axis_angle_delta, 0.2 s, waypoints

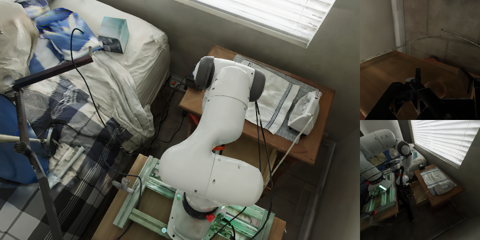R 187 -53 85, 11 -64 -76, 2 77 -64, 61. Camera -202 -3 1433, 41 17 -89, 40 -92 1

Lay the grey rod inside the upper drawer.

position: 0.5 -0.1 0.4; rotation: -0.59 -0.33 0.74 0.7; gripper: 6.0
